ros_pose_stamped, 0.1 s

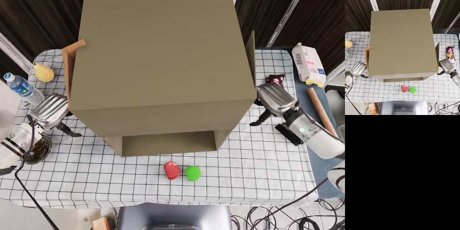R 497 -258 261, 2 64 -77, 87 37 32, 105, tips -18 63 141, -24 158 141, -27 81 82, -41 81 70, -57 80 61. L 476 250 258, 12 -49 -86, 89 -34 31, 102, tips -17 61 142, -10 153 146, 9 80 89, 27 80 84, 43 78 76. Camera 207 -32 882, 40 1 -92, -2 -100 -2
right_pose: {position: {x: 0.4965, y: -0.2578, z: 0.2609}, orientation: {x: -0.479, y: -0.810, z: -0.296, w: 0.164}}
right_gripper: {position: 0.1048}
right_thumb: {thumb_x: -0.0180, thumb_y: 0.0628, thumb_z: 0.1408}
right_index: {index_x: -0.0235, index_y: 0.1579, index_z: 0.1406}
right_middle: {middle_x: -0.0268, middle_y: 0.0809, middle_z: 0.0816}
right_ring: {ring_x: -0.0414, ring_y: 0.0813, ring_z: 0.0703}
right_little: {little_x: -0.0566, little_y: 0.0801, little_z: 0.0607}
left_pose: {position: {x: 0.4763, y: 0.2499, z: 0.2583}, orientation: {x: 0.814, y: 0.518, z: -0.086, w: 0.247}}
left_gripper: {position: 0.1022}
left_thumb: {thumb_x: -0.0171, thumb_y: 0.0607, thumb_z: 0.1420}
left_index: {index_x: -0.0098, index_y: 0.1526, index_z: 0.1463}
left_middle: {middle_x: 0.0095, middle_y: 0.0804, middle_z: 0.0894}
left_ring: {ring_x: 0.0267, ring_y: 0.0805, ring_z: 0.0837}
left_little: {little_x: 0.0435, little_y: 0.0775, little_z: 0.0761}

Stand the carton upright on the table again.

right_pose: {position: {x: 0.5025, y: -0.2469, z: 0.2688}, orientation: {x: -0.466, y: -0.816, z: -0.298, w: 0.167}}
right_gripper: {position: 0.1060}
right_index: {index_x: -0.0235, index_y: 0.1581, index_z: 0.1406}
left_pose: {position: {x: 0.4812, y: 0.2447, z: 0.2615}, orientation: {x: 0.818, y: 0.514, z: -0.095, w: 0.242}}
left_gripper: {position: 0.1030}
left_thumb: {thumb_x: -0.0171, thumb_y: 0.0606, thumb_z: 0.1420}
left_index: {index_x: -0.0100, index_y: 0.1533, index_z: 0.1461}
